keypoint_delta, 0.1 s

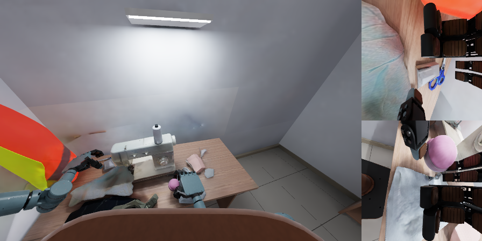R -24 644 282, -41 91 -6, -11 -12 -99, 58, tips -70 -69 111, -90 -145 119, -62 -146 116, -14 -82 62, 5 -92 53. L -560 618 415, 36 93 8, -63 18 76, 98, tips -77 62 115, -98 172 112, -73 184 109, -12 82 59, 8 92 54. Base. Camera 711, 0 55 84, 100 1 0

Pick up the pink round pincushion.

R500504500499501495501501504t500499500i500500500m500500500r500500500l500500500 L500500500497501503503499497t500500500i500500500m500499500l500500500 B500500500
